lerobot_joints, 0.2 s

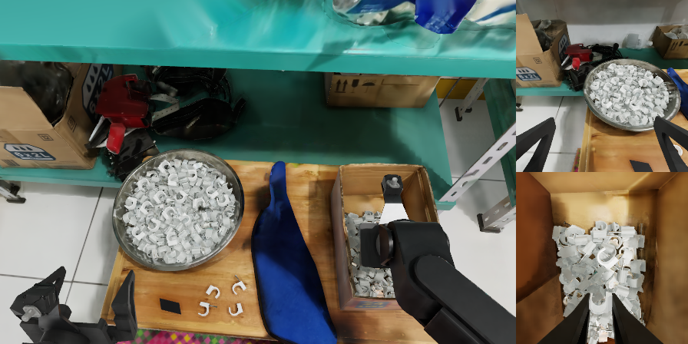R joints -53 29 73 -74 -68 -40 61, 543 -196 65, 27 0 -96, 5 -100 1, 21. L joints -3 -6 2 113 5 1 -42, 437 238 165, 93 2 -38, 2 -100 -1, 99. Camera 340 -21 711, 46 6 -89, 8 -100 -3
{"right_j1.pos": -52.9, "right_j2.pos": 28.8, "right_j3.pos": 72.6, "right_j4.pos": -73.9, "right_j5.pos": -67.6, "right_j6.pos": -40.0, "right_j7.pos": 61.1, "right_grip.pos": 21, "left_j1.pos": -2.7, "left_j2.pos": -5.6, "left_j3.pos": 1.8, "left_j4.pos": 112.9, "left_j5.pos": 5.0, "left_j6.pos": 1.1, "left_j7.pos": -42.4, "left_grip.pos": 99}

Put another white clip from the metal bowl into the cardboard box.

{"right_j1.pos": -52.0, "right_j2.pos": 27.9, "right_j3.pos": 71.8, "right_j4.pos": -71.1, "right_j5.pos": -68.2, "right_j6.pos": -38.8, "right_j7.pos": 59.2, "right_grip.pos": 5, "left_j1.pos": -2.7, "left_j2.pos": -5.6, "left_j3.pos": 1.8, "left_j4.pos": 112.9, "left_j5.pos": 5.0, "left_j6.pos": 1.1, "left_j7.pos": -42.4, "left_grip.pos": 99}
